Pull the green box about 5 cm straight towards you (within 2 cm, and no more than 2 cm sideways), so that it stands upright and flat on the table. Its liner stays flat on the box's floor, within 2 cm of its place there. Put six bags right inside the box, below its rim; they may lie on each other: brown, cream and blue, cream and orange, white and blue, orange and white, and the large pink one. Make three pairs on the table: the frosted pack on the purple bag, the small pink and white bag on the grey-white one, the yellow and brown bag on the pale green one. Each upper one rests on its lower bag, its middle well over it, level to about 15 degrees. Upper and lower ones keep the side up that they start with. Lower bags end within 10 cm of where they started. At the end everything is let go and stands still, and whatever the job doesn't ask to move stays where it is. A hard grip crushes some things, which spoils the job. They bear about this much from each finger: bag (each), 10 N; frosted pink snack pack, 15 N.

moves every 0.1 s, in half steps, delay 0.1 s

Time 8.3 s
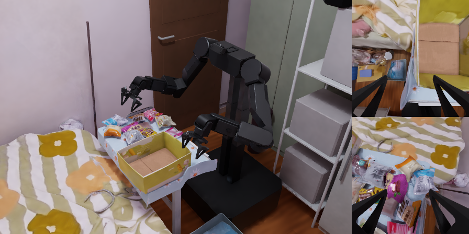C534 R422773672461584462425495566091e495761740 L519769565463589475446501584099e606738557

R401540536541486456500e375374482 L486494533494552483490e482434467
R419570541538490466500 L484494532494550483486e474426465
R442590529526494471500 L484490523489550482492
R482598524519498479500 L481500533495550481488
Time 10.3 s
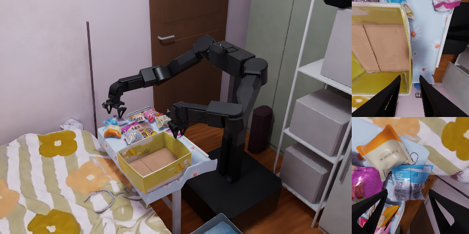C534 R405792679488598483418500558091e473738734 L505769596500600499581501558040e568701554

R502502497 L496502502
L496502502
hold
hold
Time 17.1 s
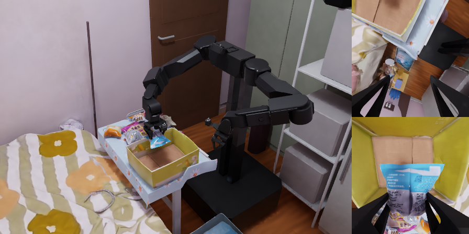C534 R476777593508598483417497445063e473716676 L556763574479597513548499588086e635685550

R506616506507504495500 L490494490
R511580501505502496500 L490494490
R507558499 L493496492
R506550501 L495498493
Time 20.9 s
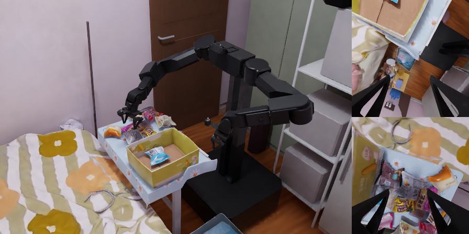C534 R432775631477595480430498571084e464722713 L555763572478597512547500588086e635685550

R430498562494556506500
R428502565496558507500
R424506569496560507500
R427508569495558504500
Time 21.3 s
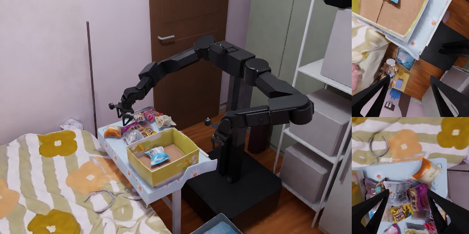C534 R419775642465593489464498593084e464724715 L555763572478597512547500588086e635685550

R428516565495558504500
R431522560495558504500
R453550542497542501500
R468572532498530499500
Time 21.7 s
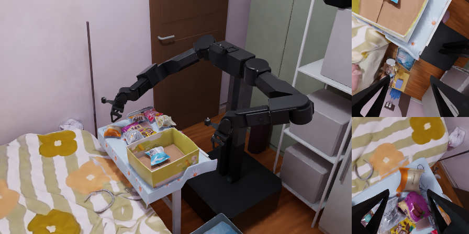C534 R406779654457590500500500600084e466727713 L555763572478597512547500588086e635685550

R486576524500518496500
R499564513499508493500
R499528506
R499506502
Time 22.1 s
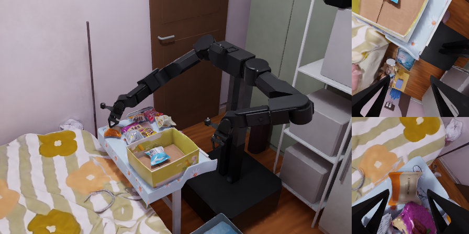C534 R404791657459591505507498600084e468732710 L555763572478597512547500588086e635685550

hold
R498496499
R498496499
R498496499
R498496499
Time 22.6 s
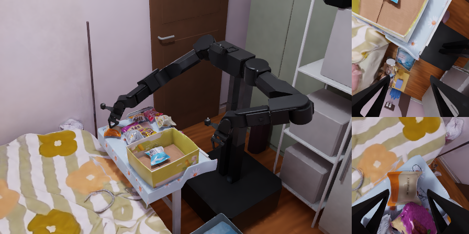C534 R404791657459591504508499600084e468733710 L555763572478597512547500588086e635685550

R498496499
R498498499
hold
R498516496
R498532495
R503546495
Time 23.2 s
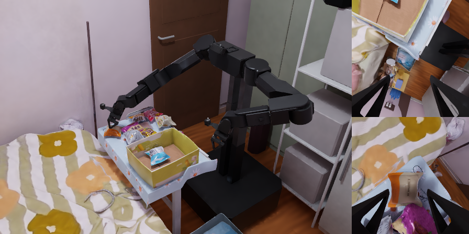C534 R403793656458591503508500600084e469733708 L555763572478597512547500588086e635685550

R506556497
R507554504
R507546508
R505528507
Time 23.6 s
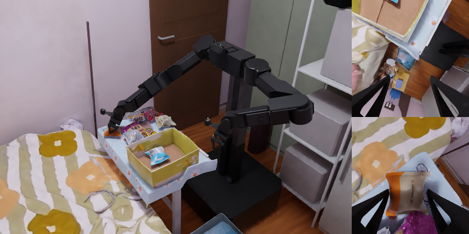C534 R403801655458591503507500600084e471736705 L555763572478597512547500588086e635685550

R506516506
R503508502500498500495
R503504499500498500495
R504506500500500500495
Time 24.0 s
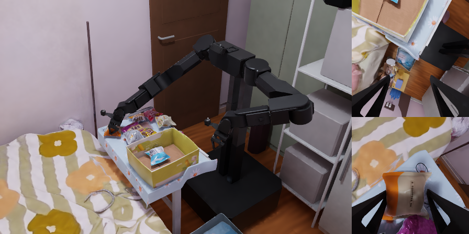C534 R403803656459591504508499600079e471736704 L555763572478597512547500588086e635685550

R502502501500500500495
R504502498500498500495
R501500498500500500495
R500500500500500500495
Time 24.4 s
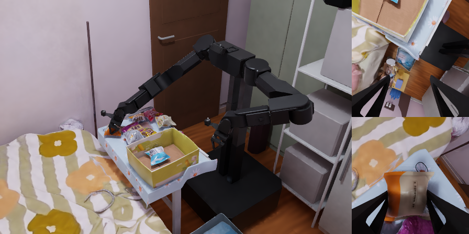C534 R404803656459591504508499600073e471737705 L555763572478597512547500588086e635685550

R498498499500500500495
R495482497500500500495
R490466497500500500495
R489440496501498503495
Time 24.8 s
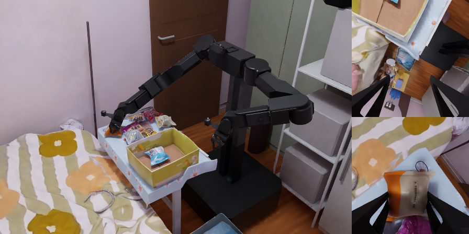C534 R405803655462592504508499600065e471736705 L555763572478597512547500588086e635685550

R484412491499498506500
R479408497500496509500
R481424501500496509500
R490458501501498507500
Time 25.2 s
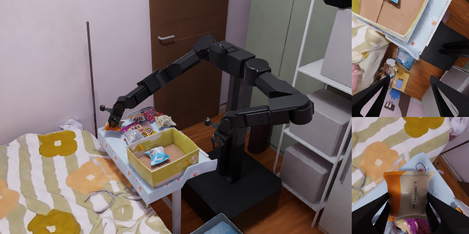C534 R404790654461592502508501600063e469732707 L555763572478597512547500588086e635685550

R493480501
R492486502
R492488502
R492488502
R491488504
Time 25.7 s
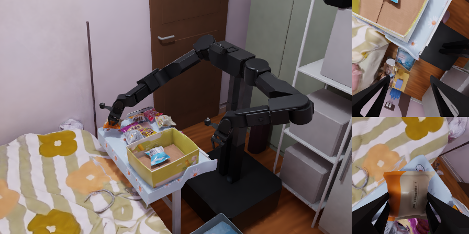C534 R404789654460592502507501600063e468731708 L555763572478597512547500588086e635685550

R492488502
R494490503
R496496502
hold
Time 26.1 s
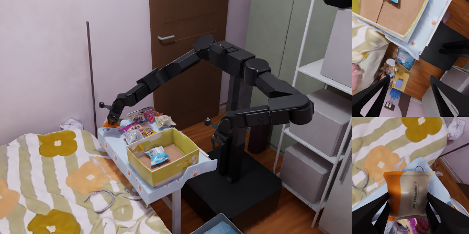C534 R403788654459591502507501600063e468730708 L555762572478597512547500588086e635685550

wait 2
R513488485500494500500
R525476468502488501500
R544456438500476504500
R560440414497470505500
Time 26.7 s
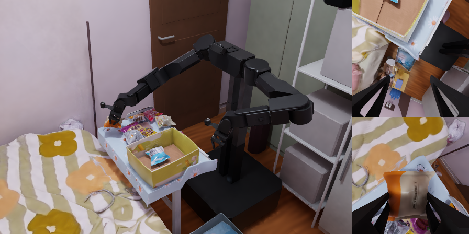C534 R408784650459591501500499600063e467729708 L555762572478597512547500588086e635685550

R572432401494464506500
R574430397496464507500
R581438394496464507500
R584444389497464505500
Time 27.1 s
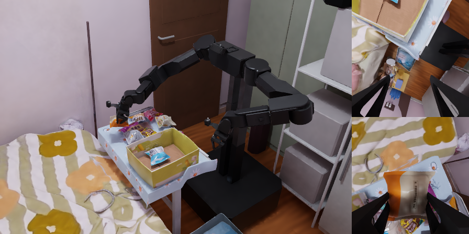C534 R420771634456589491479499598063e466725704 L555763572478597512547500588086e635685550

R594456379496464502500
R591462379495466504500
R591474384496468502500
R593484385499470502500
